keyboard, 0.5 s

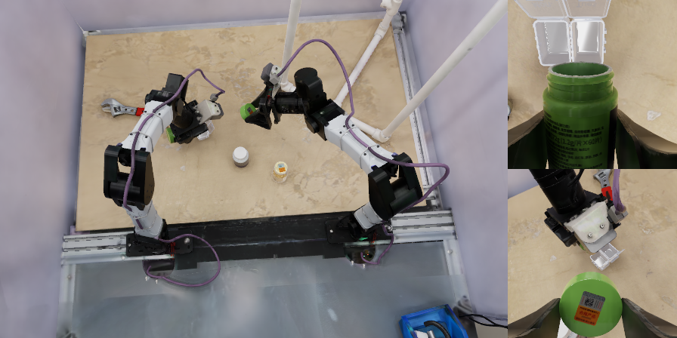R -14 1000 450, -94 29 16, 23 26 94, 49. L -219 1153 444, 25 96 9, 38 -1 -93, 49. Camera 1215, -1 96 27, 100 1 0

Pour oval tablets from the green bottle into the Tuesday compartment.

R> x43 L> f3 s5 k1 q1 j3 x43
